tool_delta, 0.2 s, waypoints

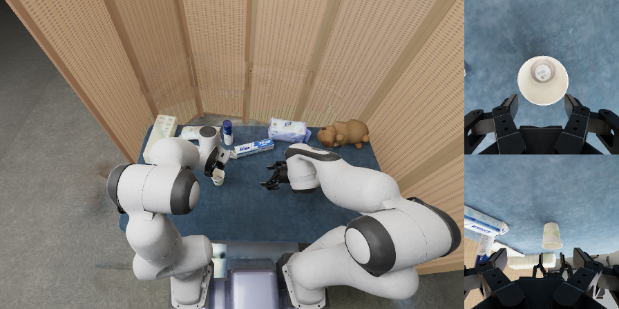R 133 986 508, -67 67 31, -42 0 -91, 85. L -121 1057 583, -2 100 2, -41 1 -91, 60. Camera 1174, -2 84 54, 100 2 0

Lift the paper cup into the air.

R500500500500500500500 L489501500498503501525
